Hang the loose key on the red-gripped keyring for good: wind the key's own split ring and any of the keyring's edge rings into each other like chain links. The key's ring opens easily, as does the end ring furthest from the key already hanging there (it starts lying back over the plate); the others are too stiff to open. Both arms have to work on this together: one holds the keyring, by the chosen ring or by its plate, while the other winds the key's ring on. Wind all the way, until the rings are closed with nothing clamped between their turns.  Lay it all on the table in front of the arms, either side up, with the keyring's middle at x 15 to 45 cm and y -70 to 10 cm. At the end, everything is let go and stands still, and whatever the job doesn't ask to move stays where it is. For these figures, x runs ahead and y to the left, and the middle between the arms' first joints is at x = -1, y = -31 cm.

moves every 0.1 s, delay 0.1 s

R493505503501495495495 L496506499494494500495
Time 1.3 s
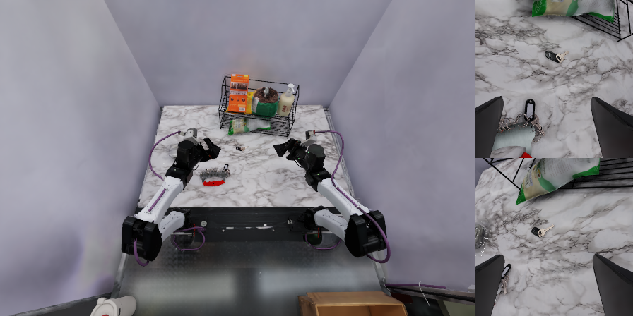C560 R558689376459522589580555523087 L473691372536538585583446488087

R486510506503489491495 L492512498488489500495
R481514508504484486491 L489516497483484499491
R478509510508481484494 L488514498481481499494
R475498512512479484491 L488510499481479498491
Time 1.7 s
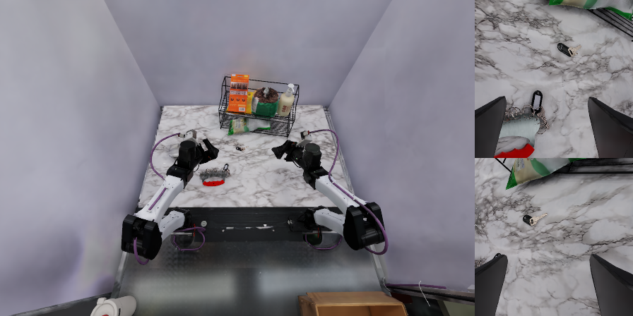C560 R556699376454532583583548527078 L470697370527550582584446505078

R473489514515478485495 L487509498480478498494
R472486516516477485492 L487511497480478499491
R473488515516477485495 L486512496479478499494
R474491514515477485492 L487512495479478499492
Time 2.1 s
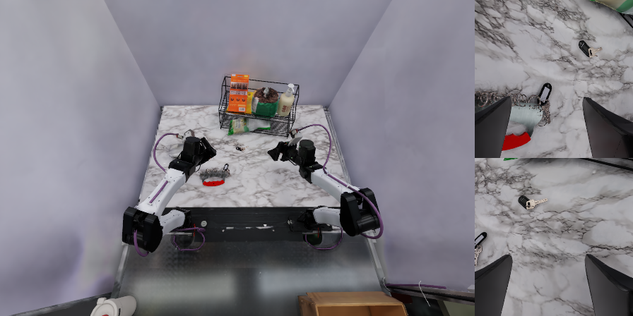C560 R550702378445536575582537543070 L468700370514564576581448528070

R475494513515477485495 L487512494479478499495
R475495512514477484493 L487511494479478499492
R475498511512477484500 L487512493479478500495
R475500510511477483493 L487511492479477500492
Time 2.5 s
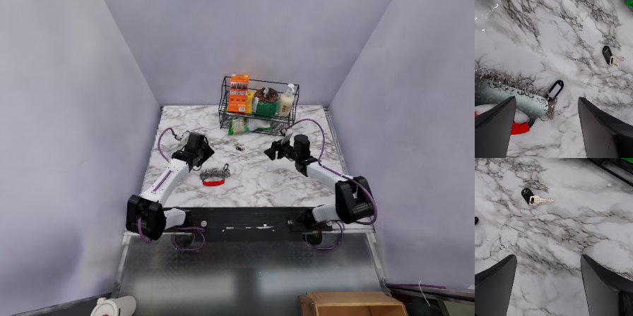C560 R543705382435539565575519563061 L464705369500580560571458556059

R476502509510477483495 L486512492479477500495
R477505507509477483492 L486511491478477500492
R478506507509477483495 L485511491478477501495
R478507507509477483492 L484511490478477501493
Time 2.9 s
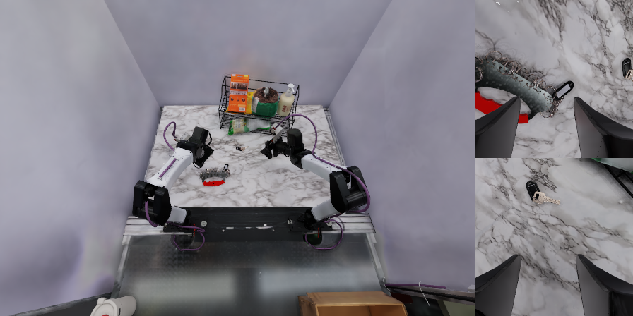C560 R538707384430545556565506576054 L463709368492589544560469573052

R478507506508477483495 L483511489478477501495
R478508506508477484492 L483511487477477501492
R478508505507477484495 L484510487477477501495
R478509505507477484493 L486510486477478500492
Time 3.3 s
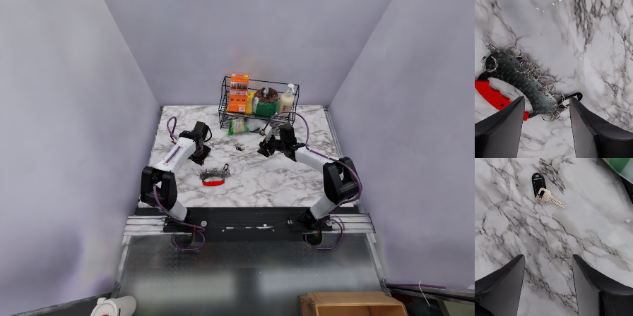C560 R532712387428555543547491588044 L459713368484596521541488590042

R478509504507477484500 L488511484476478499495
R478509504507477484492 L489510484476478499492
R479510504507477483495 L490510483475478499495
R479511505506477483492 L490509482475478499492
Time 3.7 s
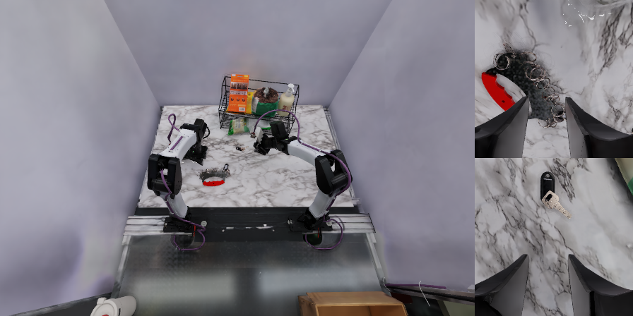C560 R526716389430564532526481595035 L456718367482598498523506597034

R480512505506478482495 L490509481474478499495
R482513505506479483491 L490507481475479499491
R486512503505481484494 L491505481477481499494
R489510502504484486500 L493503481479483499500
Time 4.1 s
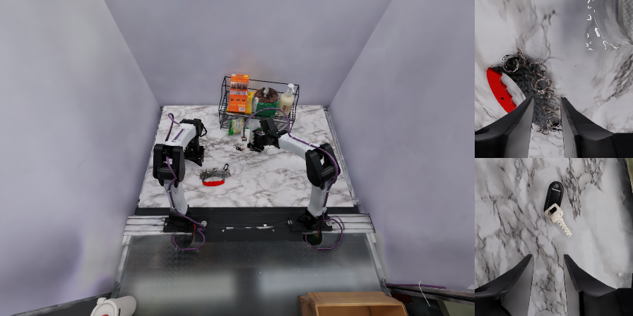C560 R519720392435572522504474597026 L453723366486596476504524597024

R491507502504487489494 L495500482482486499494
R492504501503489491495 L496498484484488499494
R491503501503490492500 L497497484485490499495
R490502502503490492500 L497497485486490500500
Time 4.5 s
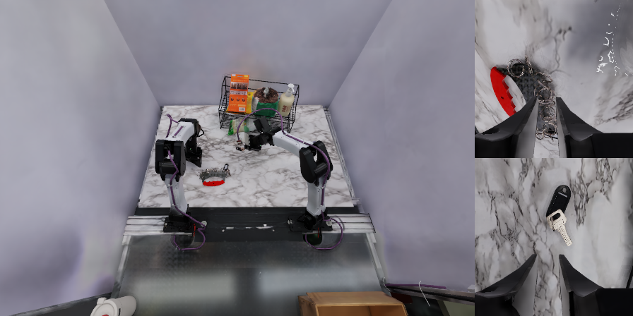C560 R517723393440578517492472596021 L451726365489593465494534594018

R490503502503490493500 L497497485486490500500
R491503501502491494500 L497496485486491500500
R494501500501493495500 L498495486488493500500
R496499500501495497500 L498493486490495500500
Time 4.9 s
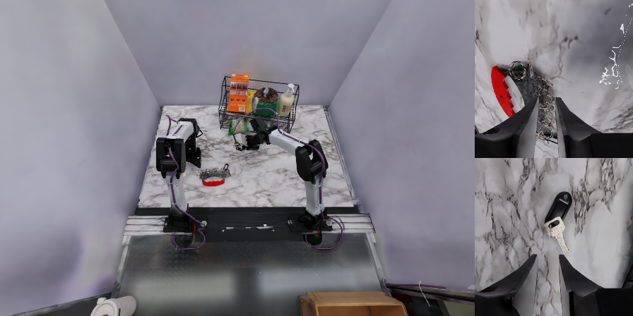C560 R515725393443581515484471594021 L450727364492591459489540591018

R496497499501497498500 L499491487492496500500
R496496499501497499500 L500491487492497499500
R496496499 L500491487492497499500
R496496499 L499491487492497500500
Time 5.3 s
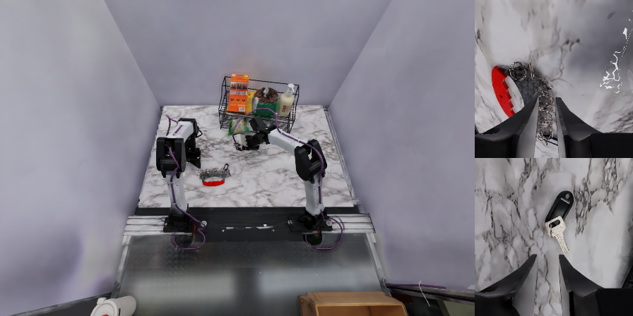C560 R516725393444581514482471594021 L450727364492590458488541590018

R496496499 L499492488493497500500
R497498500 L499494490494498500500
L500496492495499500500
L500498495497500500500
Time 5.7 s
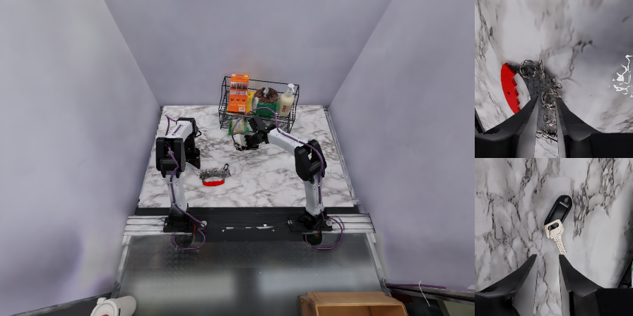C560 R515724393444581514481470594021 L450726362493588454486545588018

L500499498
hold
hold
hold
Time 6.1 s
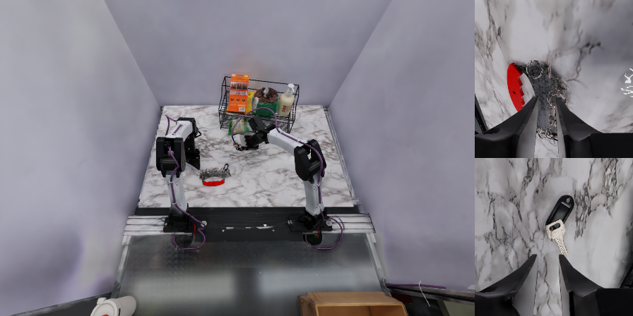C560 R515724393444582513480471594021 L450725361494587452486547587018

hold
R497503502 L500504499
R495506503 L500507497
R493508503 L500509495
R494507502 L500509496
R493505503 L500509497
R492503505 L500508499
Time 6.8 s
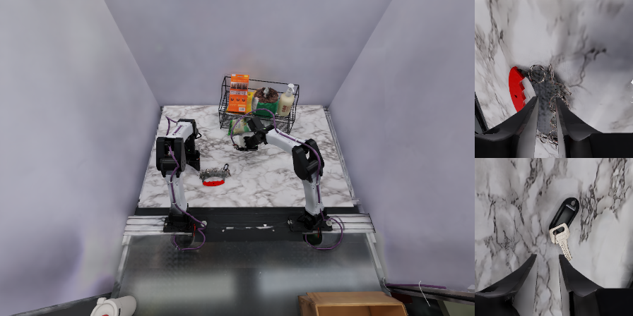C560 R514727393445583512479473594021 L450727360493587450486548586018

R492504507 L500509497
R491506507 L500509497
R492503506 L500507499
R494500505 L500504500503500500500
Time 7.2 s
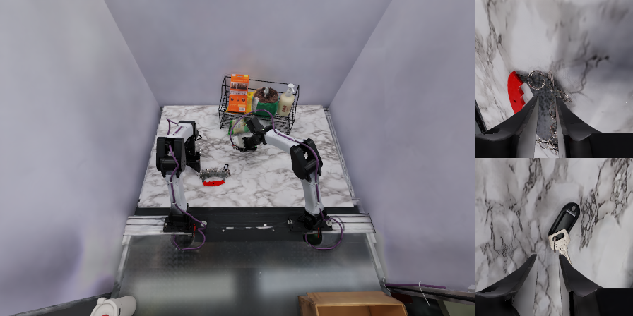C560 R513730393445583511479473594021 L450729358493586449486549586018

R495498505502502502500 L500502502504500500500
R496496505502502502500 L500501501503500500500
R496497505502502501500 L500501501503500500500
R497497503
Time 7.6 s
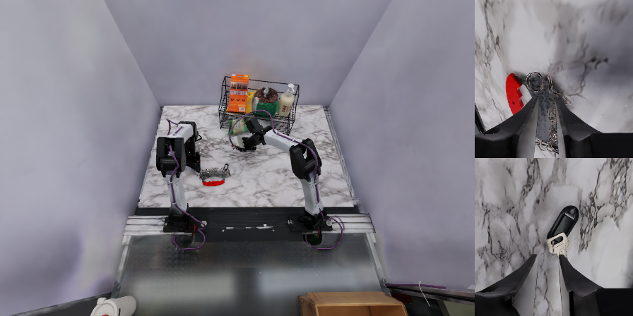C560 R512730394444582512479472594021 L450730358493586450486549586018

R498498502
L500498502
L500497502
L500497501
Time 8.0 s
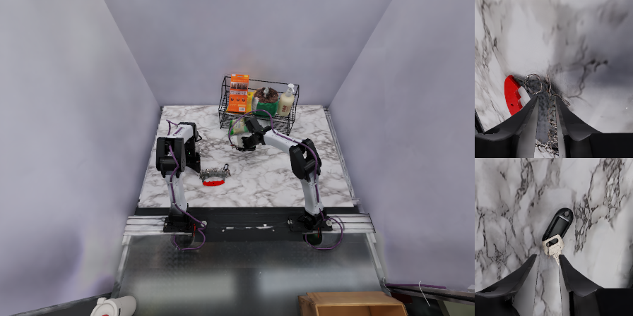C560 R511729395444582514480471594021 L450730358494587452486547587018

hold
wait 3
R499502500 L500505499
R499504500 L500508498
R498505500 L500509497
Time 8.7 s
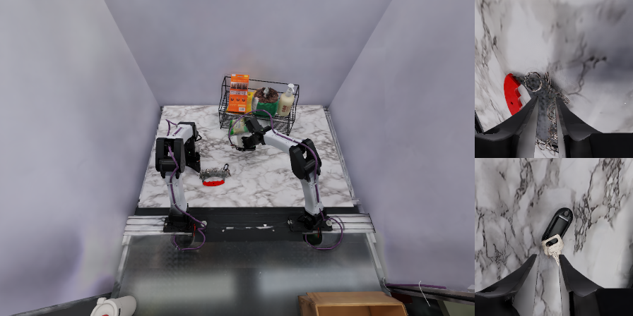C560 R511729395444582514481471594021 L450730358494588452486547587018

R497506500 L500510497
R496507500 L500510498
R496507500 L500510498
R496506500 L500509499
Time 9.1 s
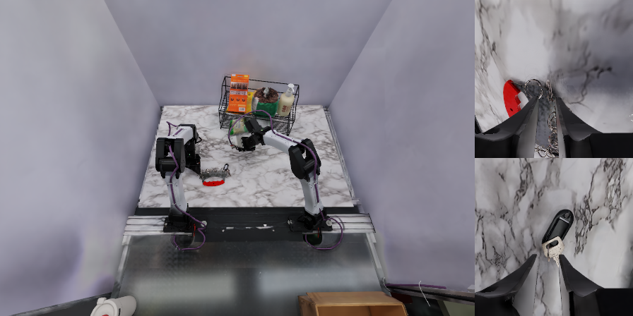C560 R511730395444582514480471594021 L450732356494587451486548587018

R497504501 L500508501
R498502501 L500506503
R498502501 L500503503
R498502501 L500502501
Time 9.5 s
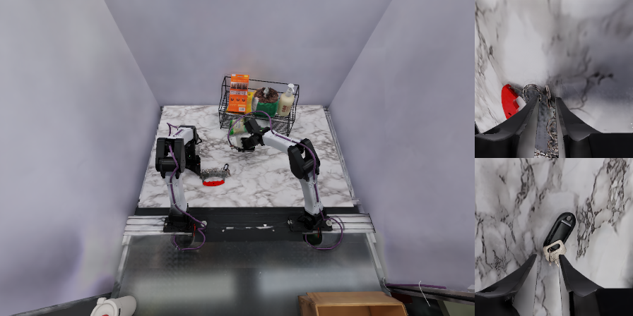C560 R510731395444582514480471594021 L450734356494588452486547587018

R498501501
hold
hold
hold
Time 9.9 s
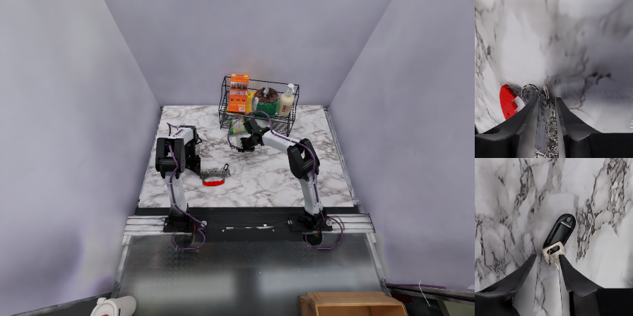C560 R510731395444582514480471594021 L450734357494588452486546587018

hold
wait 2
R501500500500500500480 L500501500499500500483
R501500500500500500480 L500501500500500500483
R501500500500500500488 L500501500500500500491
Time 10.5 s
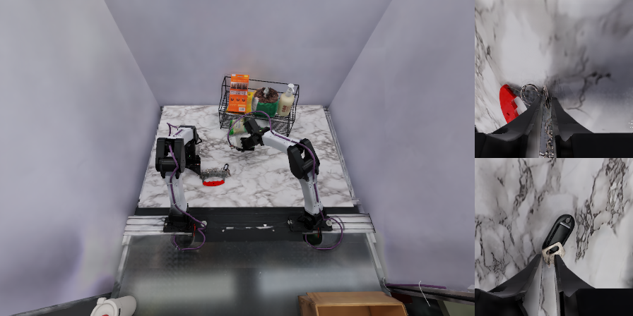C560 R510731395444582514480471594003 L450734356494588452486547587003

R500500500
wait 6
R501493500 L500493500503508498498
R502485500 L501485500505515495498
R503478500 L503477500508523493498
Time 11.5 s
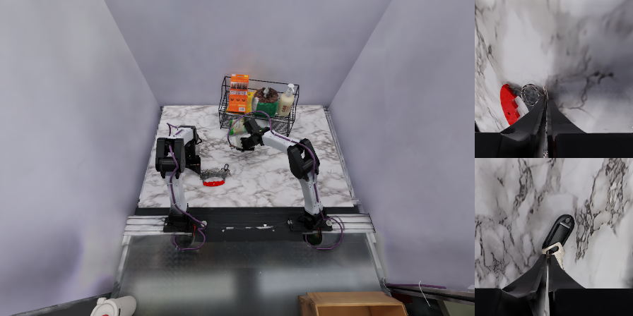C560 R510731395444582514481470594003 L450734356494588452488547587003

R504473499 L503470501510527493498
R507471497 L506467498510530493499
R510468495 L508468495507532494499
R513466494498502500498 L509472492506533495499
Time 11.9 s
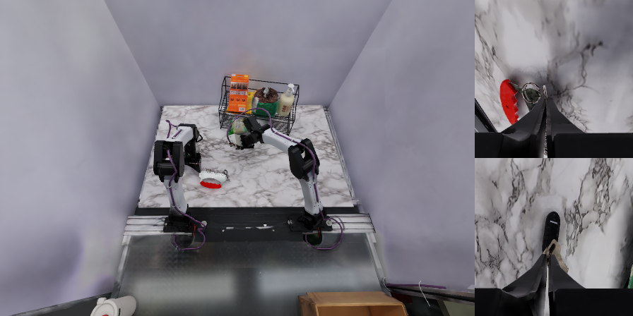C560 R509727396444582514480471594003 L451727358490593464511537592003

R516463493498503500498 L508475491505533496499
R519460493498505500498 L508476491505533497499
R521459492497507499498 L508476492505532498499
R524461492496510499498 L508478492505532498499
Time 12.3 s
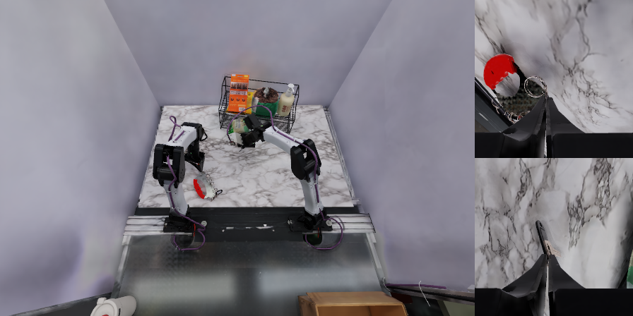C560 R511721394446583512482474595003 L454722356484595474538531587002

R527464492495512498498 L509479492505533499499
R529468490494513497498 L509481492505533499499
R529469489494514497498 L509481492506533500499
R530470488494514497498 L510481493506532500499
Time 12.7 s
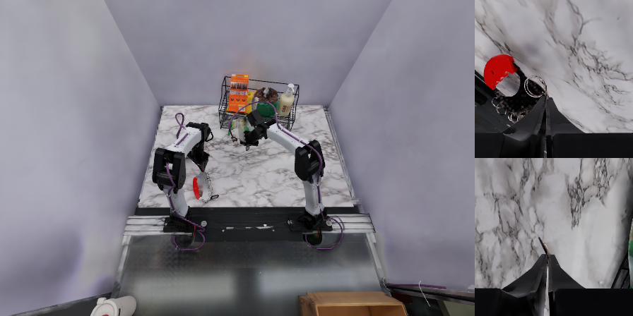C560 R516716393448585513490478597003 L458718354480596482559526576002

R530470487494515497498 L510481494507532501499
R531471486494515496498 L511482495507532501499
R531472486493516496498 L511483495507532502499
R531473486493516496498 L511483495508532502499
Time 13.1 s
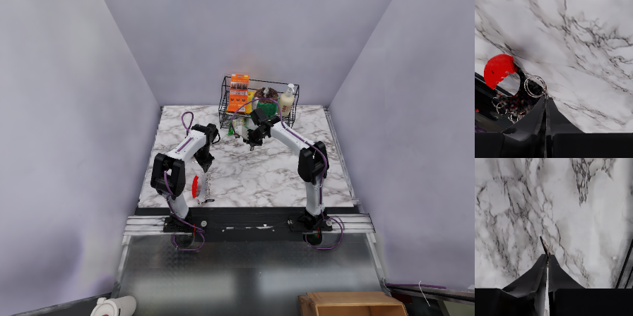C560 R522712390454588514502485599003 L463714352477597496581522555002

R531473485493517496498 L512483496508531502499
R531474484493517496498 L513482496509531502499
R531474483493517496498 L514482497510531502499
R531474483493517496498 L515482497510531502499
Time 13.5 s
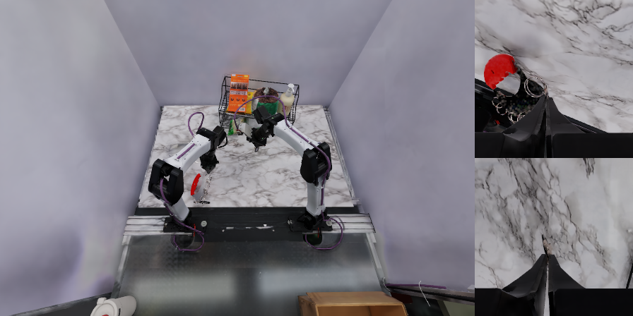C560 R528708387460590514516492598003 L468710350477597509593519531002

R531474483493517496498 L516481497511531503499
R531475482492518496498 L517480498511530503499
R531475480492518495498 L517481498511530503499
R531476479492518495498 L517481498511530503499
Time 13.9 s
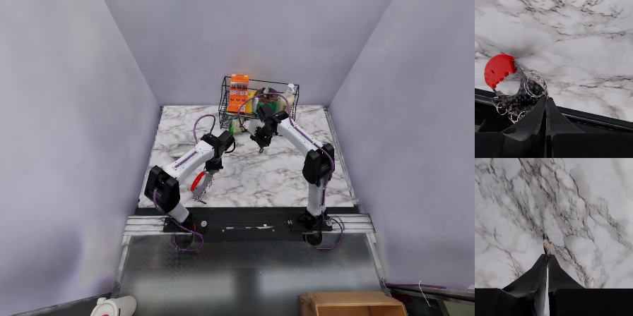C560 R533705384465593513528497596003 L473707347480596520598519509002

R531477478492518495498 L517481497511530503499
R531477477492518495498 L518480497512530503499
R530477477492518495498 L519480497512530503499
R529477476492518495498 L520480498513530504499
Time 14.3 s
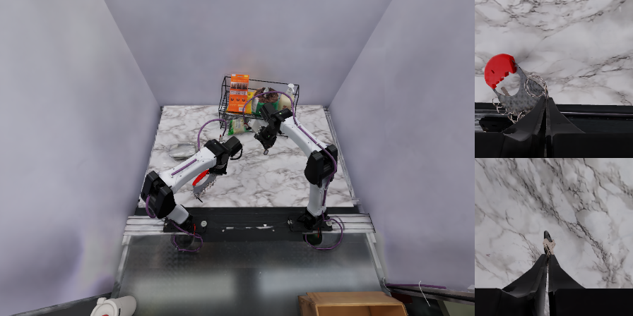C560 R539703380471595511543503590003 L479703344486594532596520483002

R528477475492518495498 L521480499513529504499
R528478473492518495498 L522481499514529504499
R527478472492518495498 L523480499514529503499
R525479470492517495498 L526480500515529502499
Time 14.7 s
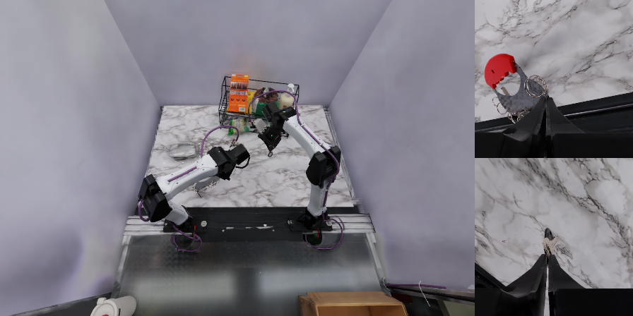C560 R545699375477597507558508581003 L486699340495590543586526455002

R523480469492517495498 L529478500516528501499
R519481467492516495498 L533478501517528501499
R516482465492515495498 L537478501518527500499
R511484464492514495498 L542478503520526498499
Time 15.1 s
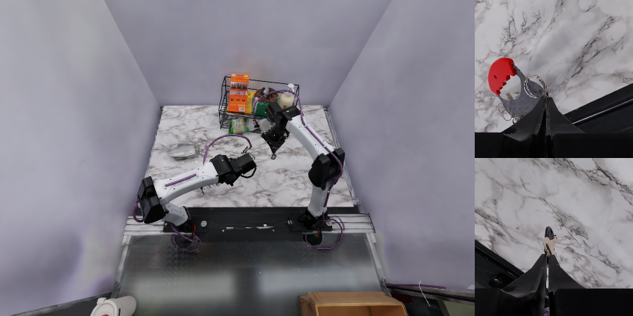C560 R548696370481598505569510571003 L495696337506586551570533436002

R508487464492512495498 L547477504522524496499
R506490469494509496498 L537480507518517495499
R504492470494507496498 L541480509519513493499
R504493471494506496498 L544482512519509491499
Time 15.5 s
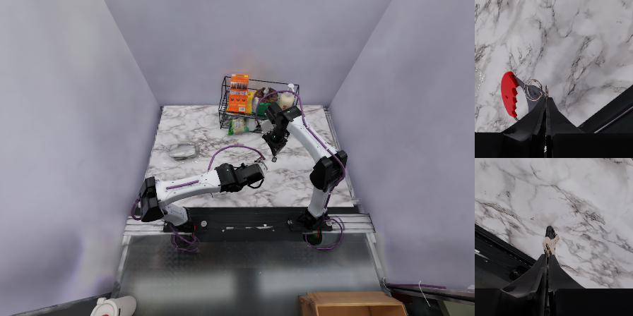C560 R547693364482598503576512564003 L506693335520578559557540428002

R504494471494506496498 L548483511520508490499
R503494470494505496498 L555486509520507489499
R503494471495505496498 L557485510519505488499
R503494471495505496498 L559484511519504486499
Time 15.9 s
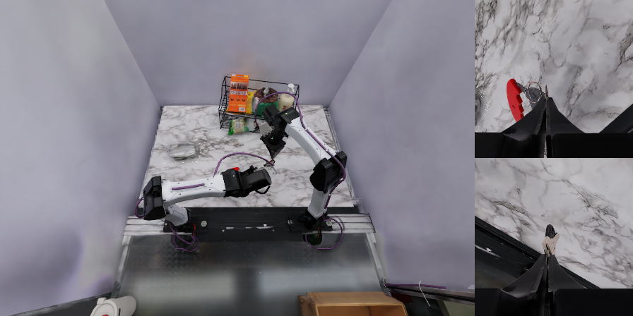C560 R544693361483598502578513561003 L516693336528570566554546429002

R503494472496505496498 L557482511518502485499
R505495474496504496498 L552479510517501485499
R506495477496504496498 L546478509516500485499
R507495479496503496498 L540477508514500486499
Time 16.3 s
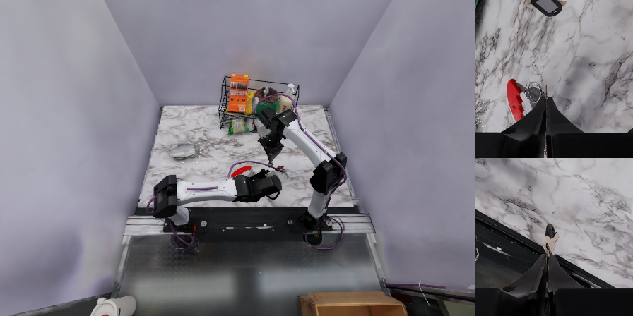C560 R541692357483599501580513558003 L530695337535559573555550433002

R508496480496503496498 L535475508512500487499
R509496481497502496498 L530476507511499488499
R510496483497501497498 L524476506509499490499
R509496482497501496498 L520476505508499491499
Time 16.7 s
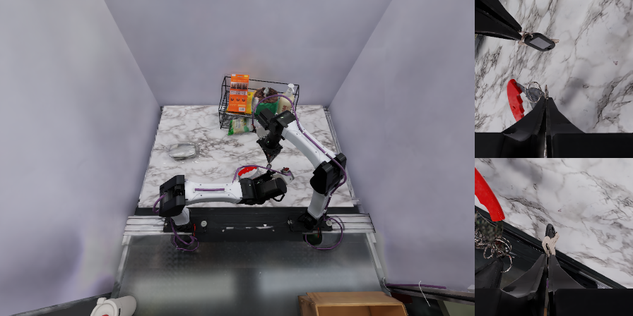C560 R540692355484599500582513556003 L536695338538552576557551436002

R508495481497502496498 L516476504507500492499
R506495479497502496498 L514475504506500492499
R506495479496502497498 L514476503506500493499
R507495479497502497498 L513477503505500493499
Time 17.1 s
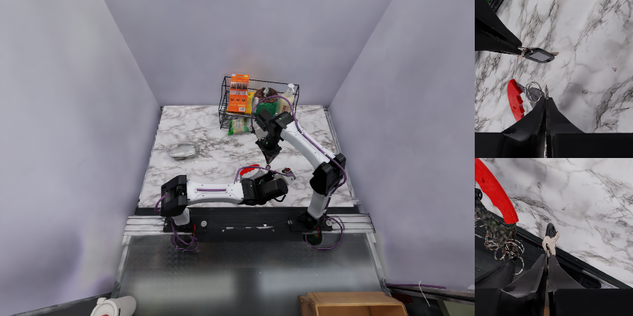C560 R538692353484599499582513555003 L537694338539550577558552437002

R509496482497502497498 L512479502505500493499
R510496483497501497498 L508485502503500495499
R511496485497501497498 L504493501
R512496486497501496498 L501498501
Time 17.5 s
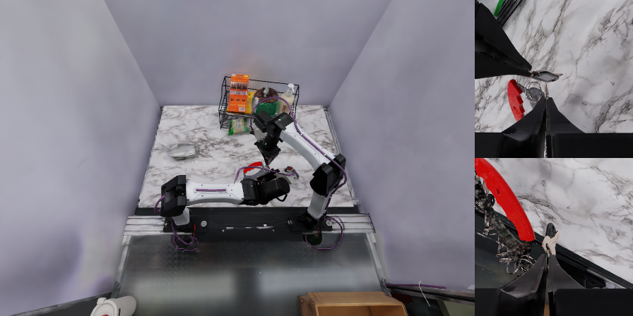C560 R537692352484599499583514554003 L540689339542545579561551439002

R512496486497500497498
R512496486497500497498
R511496488498500497498 L499502500
R508497491 L499502500
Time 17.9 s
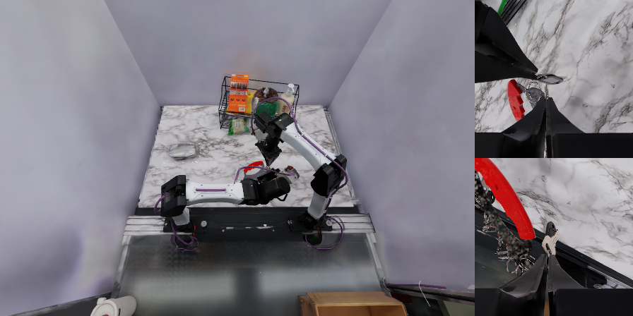C560 R539691350486599498583513554003 L541688339542544579561551439002

R504499496 L499502500
R502502499 L499502500
R500502501 L499502499
R499502502 L499502500
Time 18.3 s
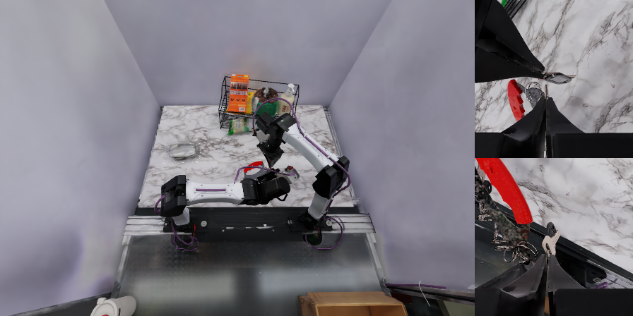C560 R541690348487599497584512554003 L541688339542544579561551439002

R499502502 L499502500
R499502501 L499502500
R499501501 L499502499
R499501501 L499502499
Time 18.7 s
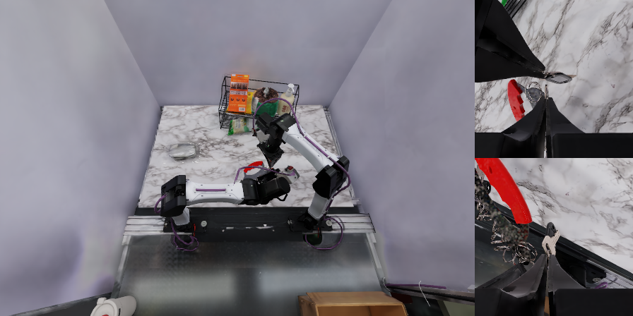C560 R541691348487599497584512553003 L541688339542544579561551439002

R499501501 L499502499
R499501501 L499502500
L499502499
L500502499
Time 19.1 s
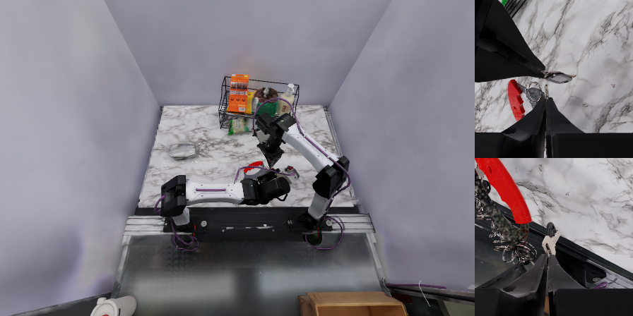C560 R541691348487599497584512553003 L540688339542544579561551439002

hold
hold
hold
hold
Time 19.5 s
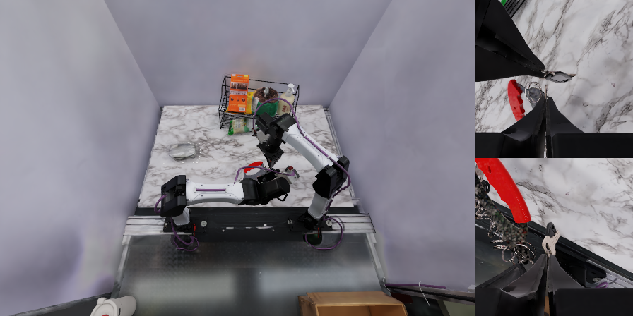C560 R541691348487599497584512553003 L540688339542545579561551439002

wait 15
R498500498
R497500496
R496501494
R496501493
R498501495
R499499497
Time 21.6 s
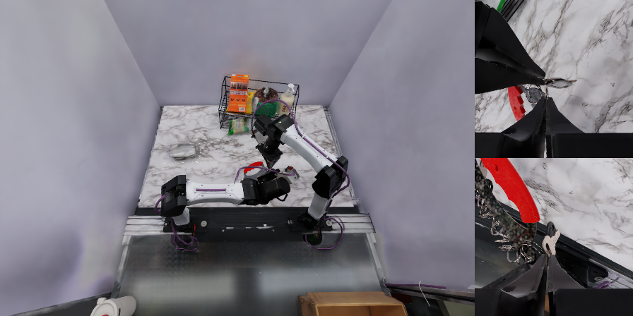C560 R539691346488599496583512554003 L540688339542545579561551439002

hold
hold
hold
hold
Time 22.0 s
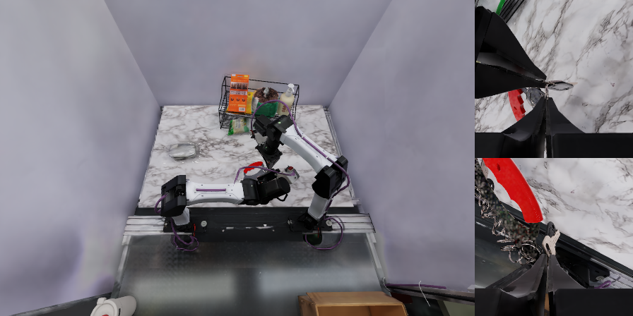C560 R539691346488599496584512553003 L540688339542545579561551439002

hold
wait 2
R501498501
R501498501
R500497501
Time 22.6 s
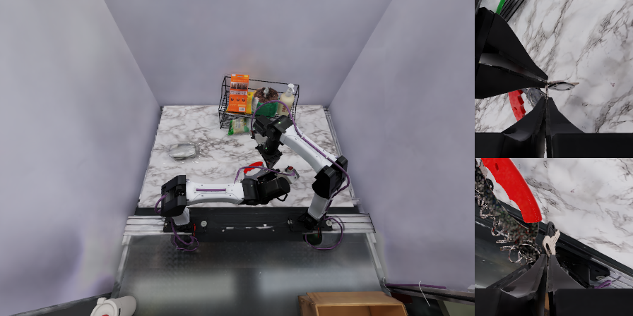C560 R539692346489599495584512553003 L540688339542545579561551439002

R500498501
hold
hold
hold
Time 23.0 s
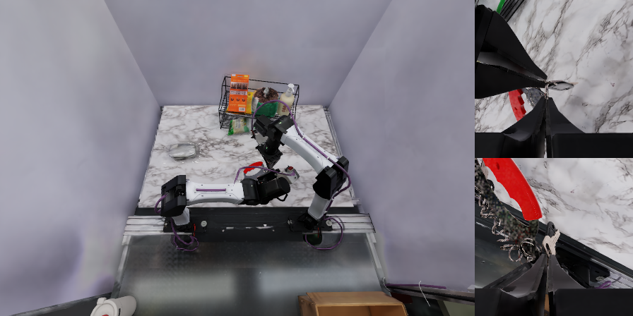C560 R539691346488599496584512553003 L540688339542545579561551439002

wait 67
R499500498
R497499497
R496500496
R495499495
R495500495
R496500495
R497500496
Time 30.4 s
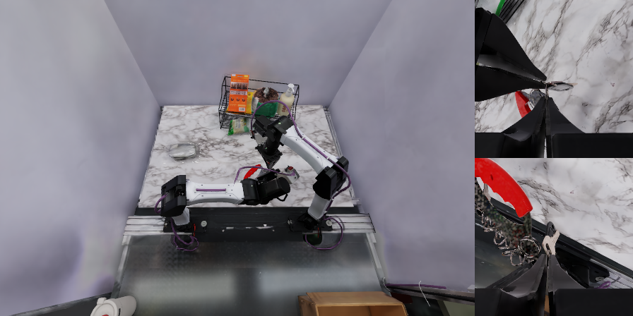C560 R539691346489599497584511554003 L540689339542545579561551439002

R497499496
R497499496
R497499496
R497499496
R497499496
